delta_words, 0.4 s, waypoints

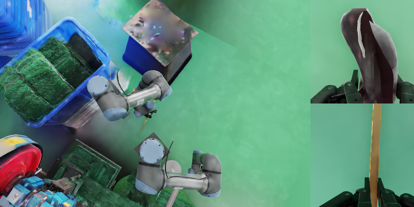R -50 1941 352, -4 100 2, -92 -5 39, 12. L 379 1938 -247, -15 99 -7, 41 0 -91, 49. Camera 1959, 0 98 21, 100 0 0

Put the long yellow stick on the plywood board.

R right 16 up 103 away 7 cw 2 tipleft 1 close 12 L left 1 up 88 away 44 tipnear 1 cw 2 tipleft 2 close 40
